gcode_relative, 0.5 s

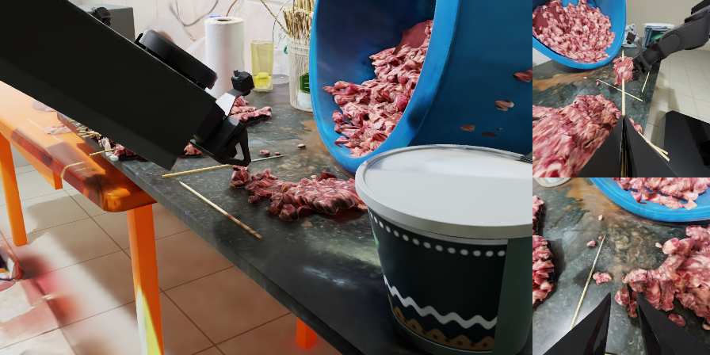R 549 35 50, 68 13 -72, 10 -99 -9, 35. L 466 285 136, 39 -85 -35, -91 -42 0, 3. Camera 69 -748 389, 52 76 -38, 82 -57 0

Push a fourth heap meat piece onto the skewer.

T1 G91 G1 X0.3 Y0.7 Z-8.6 A-4.7 B-1.0 C-0.8 S36.1
T2 G91 G1 X0.0 Y0.0 Z0.0 A0.0 B0.0 C0.0 S0.0
